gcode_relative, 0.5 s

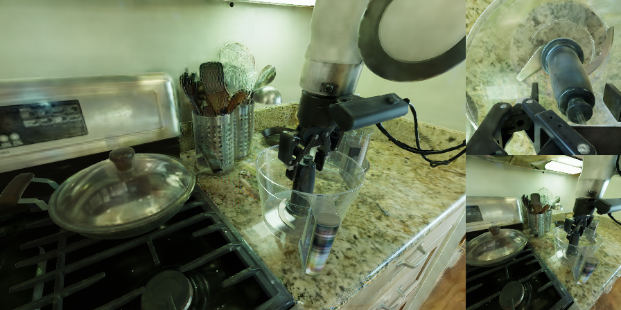R 483 188 123, 10 0 -99, 1 100 0, 70. Camera 199 506 366, 78 -42 -45, -48 -88 -1

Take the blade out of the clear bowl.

G91 G1 X-0.3 Y0.2 Z0.0 A-0.1 B0.0 C0.4 S30.1
